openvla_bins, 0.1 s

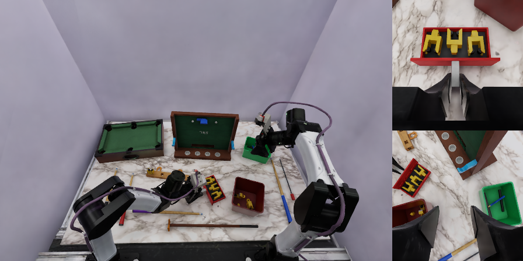R 259 71 782, -67 12 73, 53 -61 58, 57. L 21 291 842, 81 6 58, 40 67 -63, 12. Camera 840, 1 -68 -73

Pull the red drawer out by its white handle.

128 128 128 128 128 128 166 128 130 128 127 119 120 0
